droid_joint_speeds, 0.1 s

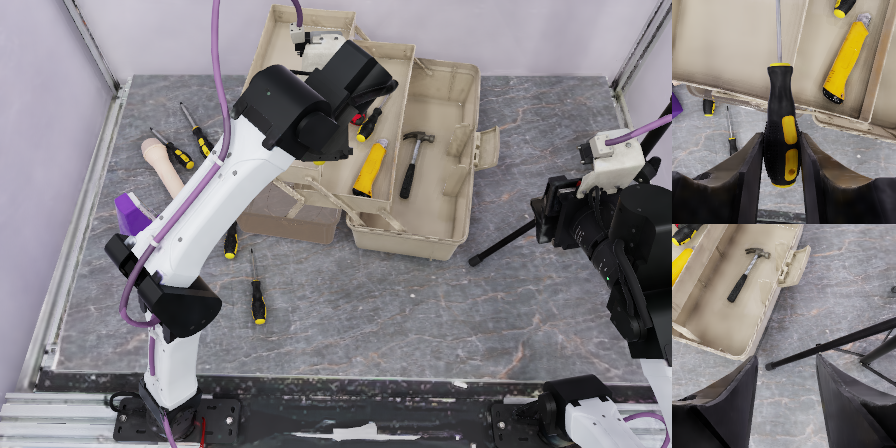R joints 11 40 57 -37 1 0, 248 -255 306, 92 17 -34, 18 -98 0, 46. L joints -47 111 138 -87 -35 -40, 328 70 327, 70 8 -71, 7 -100 -5, 24. Camera -169 17 962, 50 3 -87, 2 -100 -3

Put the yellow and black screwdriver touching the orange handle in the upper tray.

[0.00, 0.00, 0.00, 0.00, 0.00, 0.00, 0.49, 0.36, 0.06, 0.05, 0.22, 0.13, 0.37, 1.00]
